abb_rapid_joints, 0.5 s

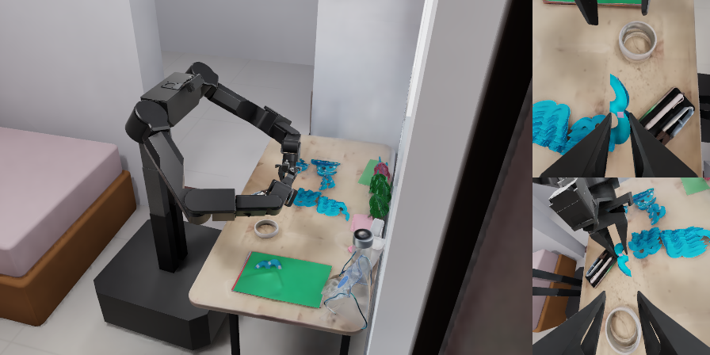R joints -56 27 58 -60 -90 60 70, 475 -81 145, -20 74 -64, 95 -1 -31, 45. L joints 49 -24 -56 81 58 -39 -69, 457 29 98, 6 -50 -86, -99 -13 1, 25. Camera 909 -1467 1216, -28 78 -56, 94 34 0
T_ROB_R: MoveAbsJ [-56.0,27.5,57.9,-60.5,-90.1,60.5,70.4], vmax, fine, tool0;
T_ROB_R: g_MoveTo 44.9;
T_ROB_L: MoveAbsJ [49.4,-24.1,-55.7,81.1,57.6,-38.8,-68.9], vmax, fine, tool0;
T_ROB_L: g_MoveTo 24.9;

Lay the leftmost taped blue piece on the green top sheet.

T_ROB_R: MoveAbsJ [-57.9,24.7,62.0,-56.1,-90.5,64.2,69.9], vmax, fine, tool0;
T_ROB_R: g_MoveTo 50.5;
T_ROB_L: MoveAbsJ [50.7,-21.2,-57.0,78.6,57.6,-40.8,-68.8], vmax, fine, tool0;
T_ROB_L: g_MoveTo 20.3;
